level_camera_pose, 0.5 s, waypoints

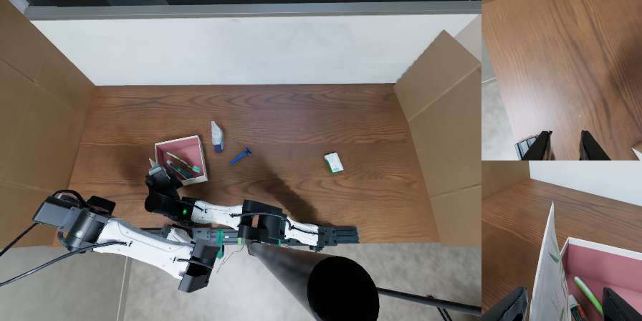R -302 737 211, -47 27 84, 87 -2 50, 43. L -440 641 49, -53 83 19, 33 0 95, 19. Camera 907, 0 95 32, 100 0 0
R424684303453527584587498550043 L390660262447583519533500595019

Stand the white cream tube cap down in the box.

R425683301452527584586498550045
